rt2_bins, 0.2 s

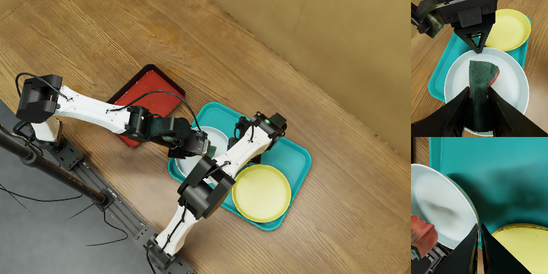R 360 -196 75, -23 27 -94, 60 -72 -35, 3. L 296 -108 121, 43 -48 -76, -83 -54 -12, 32. Camera 67 -370 1301, 22 22 -95, 70 -71 0

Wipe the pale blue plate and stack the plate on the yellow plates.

0 128 127 128 128 128 127 255 128 130 128 128 128 129 255
